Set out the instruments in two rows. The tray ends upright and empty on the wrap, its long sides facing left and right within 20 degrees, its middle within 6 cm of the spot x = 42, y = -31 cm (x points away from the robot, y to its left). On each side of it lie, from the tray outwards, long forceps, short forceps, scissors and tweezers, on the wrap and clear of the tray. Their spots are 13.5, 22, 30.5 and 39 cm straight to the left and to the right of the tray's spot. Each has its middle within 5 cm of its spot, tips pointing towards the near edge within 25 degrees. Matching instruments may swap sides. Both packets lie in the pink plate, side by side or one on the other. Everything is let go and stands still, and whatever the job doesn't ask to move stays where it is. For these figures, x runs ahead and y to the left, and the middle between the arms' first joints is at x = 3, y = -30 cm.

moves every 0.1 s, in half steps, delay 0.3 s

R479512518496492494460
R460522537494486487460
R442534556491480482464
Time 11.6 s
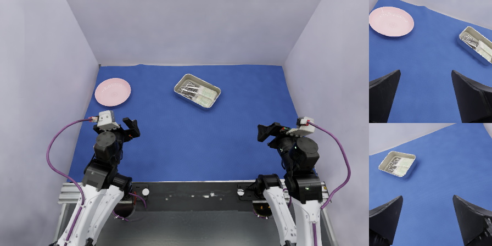C561 R585668344500521598595529493086 L441676353495518598596473510086

R446538570490484480490
R455532575495490479494
R451520574499486478500
R439516572503480480500
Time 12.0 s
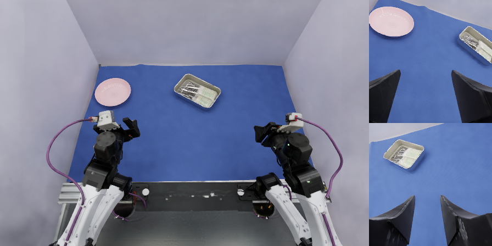C561 R576674348488529595597523505038 L441676353495518598596473510086

R437516571503478480500
R435516571503476480500
R433516570503474480500
R428514568503472480500
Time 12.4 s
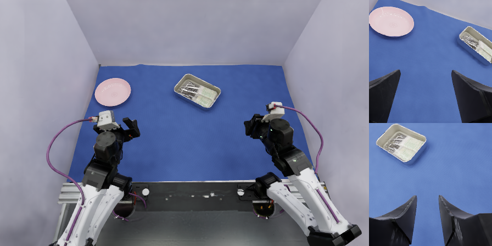C561 R568680359484537591598514511038 L441676353495518598596473510086

R423504569504470482500
R420492572507470486500
R419484574508468488500
R420484572508468488500
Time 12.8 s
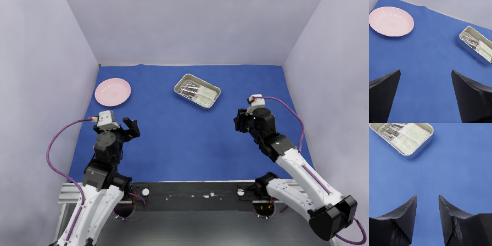C561 R560690367480548585598502521038 L441676353495518598596473510086

R418488571506468487500
R416494571505468485500
R417498569503466484500
R420502567503466484500
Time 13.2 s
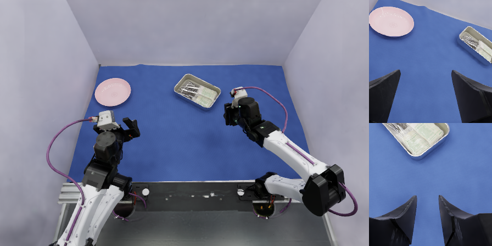C561 R550694378474555580594495533038 L441676353495518598596473510086

R420504567503466486500
R418506565501466485500
R419508563499466485500
R420512559498466482500
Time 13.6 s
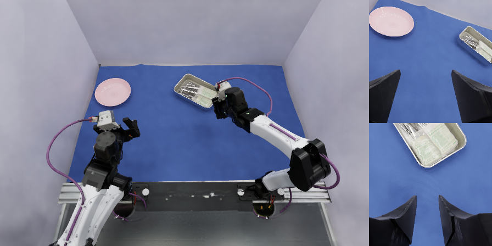C561 R540699388469561573588489546038 L441676353495518598596473510086

R422518554494466481500
R425526550493466478500
R427530547491466478500
R429532545489466477500
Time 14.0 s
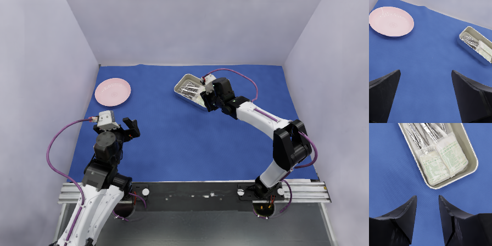C561 R528702399465565567580484558038 L441676353495518598596473510086

R433532540488468479500
R440528532488470479500
R451526519489474482500
R461520510491476484500
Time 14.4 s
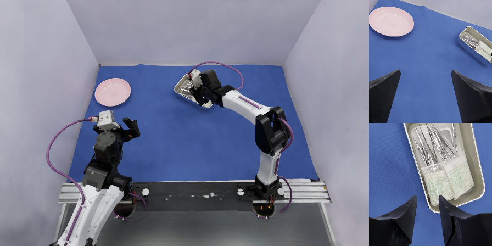C561 R518707409463571560570479568038 L441676353495518598596473510086

R467518503490480486500
R472514503491482489500
R474510502493484491500
R477512498494484492500
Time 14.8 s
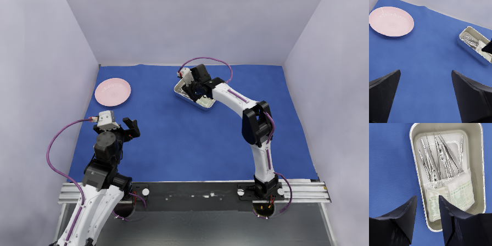C561 R512711415463576554562477575038 L441676353495518598596473510086

R478510497494486494500
R475508498496486494500
R475506498496488494500
R479506495495488496500
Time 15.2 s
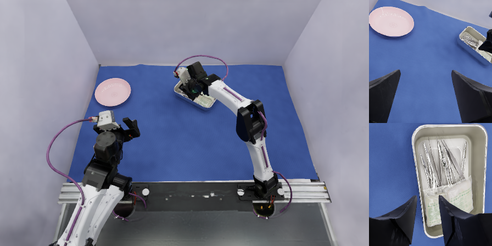C561 R510713417464578551559477578038 L441676353495518598596473510086

R482504492495490496500
R487504489497490497500
R487502489496492499500
R487500489498492499500
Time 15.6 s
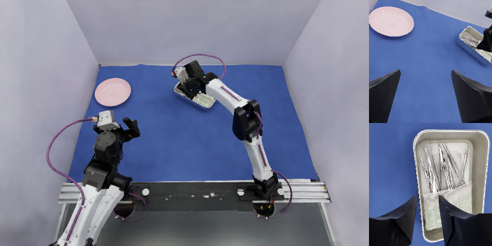C561 R508714418464580549556477579038 L441676353495518598596473510086

R486500491498492499500
R486498491500492500500
R487498494500494500500
R491500495
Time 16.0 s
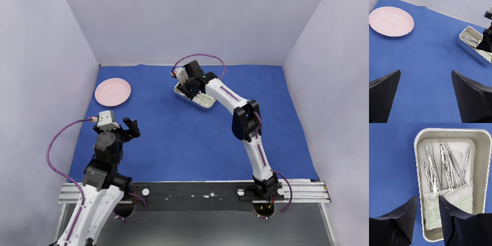C561 R508714418465580548555477580038 L441676353495518598596473510086

R497500497
hold
hold
hold
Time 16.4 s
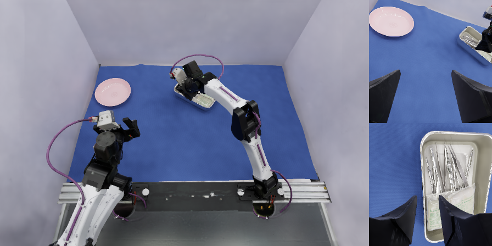C561 R506714417463581546553477582038 L441676353495518598596473510086

R487514513495500502500
R475524523492498504500
R475526523492498504500
R487542508491498501500
R502544494490500499500
R501536498493500502500
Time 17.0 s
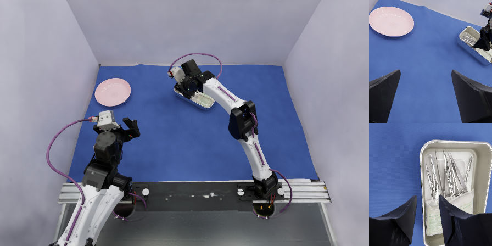C561 R502715421460579546552478582038 L441676353495518598596473510086

R502530501
R502536501
R504538501
R505536504
